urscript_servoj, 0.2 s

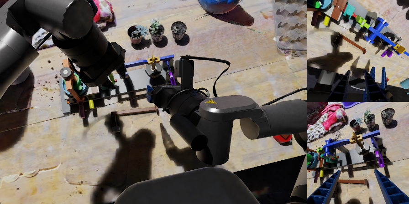R joints -55 -59 50 -141 -32 86 7, 402 -86 149, 67 22 -71, -5 -94 -34, 74. L joints -111 44 -87 -65 126 83 12, 420 30 210, -12 -22 -97, 57 -82 11, 29. Camera 144 -7 841, 30 -6 -95, -21 -98 0
servoj([-0.9552, -1.0270, 0.8733, -2.4671, -0.5525, 1.5061, 0.1271]) # right
rq_move(69) # right
servoj([-1.9342, 0.7657, -1.5137, -1.1405, 2.2071, 1.4538, 0.2048]) # left
rq_move(182) # left

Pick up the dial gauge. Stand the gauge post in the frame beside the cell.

servoj([-0.9517, -1.1943, 0.7199, -2.4330, -0.8530, 1.4727, 0.0873]) # right
rq_move(68) # right
servoj([-1.8746, 0.8064, -1.5521, -1.2994, 2.2139, 1.2751, -0.0634]) # left
rq_move(185) # left
